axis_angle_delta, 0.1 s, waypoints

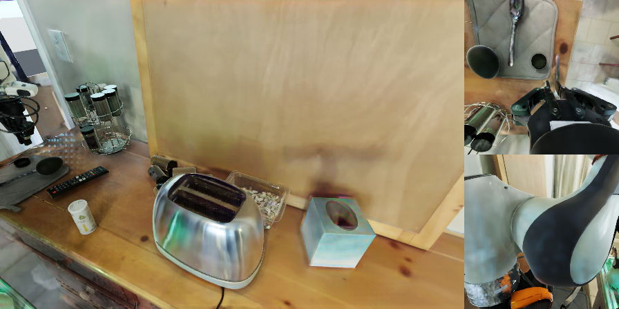R 378 416 67, -5 4 -100, -16 99 5, 19. Camera 81 -555 536, 74 34 -57, 45 -89 5

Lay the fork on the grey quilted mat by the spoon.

position: 1.2 2.4 -0.7; rotation: 0.24 -0.51 0.82 2.9; gripper: 2.0
